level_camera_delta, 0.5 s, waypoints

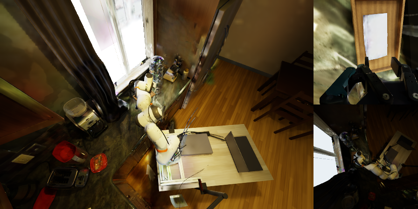R -120 1120 922, -15 97 21, -59 -26 77, 50. Camera 1267, 0 84 54, 100 0 0

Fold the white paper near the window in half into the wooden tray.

R505505482496502498501
